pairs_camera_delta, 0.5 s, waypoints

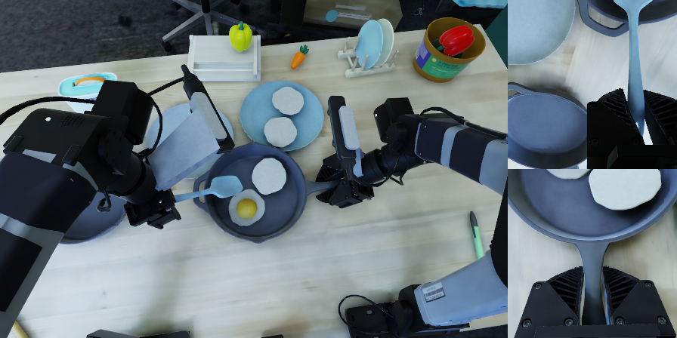R 140 44 673, -65 36 66, -4 -89 45, 21. L -153 60 550, 11 34 94, 44 83 -35, 17. Camera 655, 0 -41 -91

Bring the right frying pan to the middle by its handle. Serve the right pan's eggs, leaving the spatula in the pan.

R: position x=-2 y=+1 z=-1 rotation rx=+0.0 ry=-0.2 rz=-0.3 grip=-21 | L: position x=+38 y=+33 z=+10 rotation rx=+4.6 ry=-4.8 rz=-24.8 grip=-17
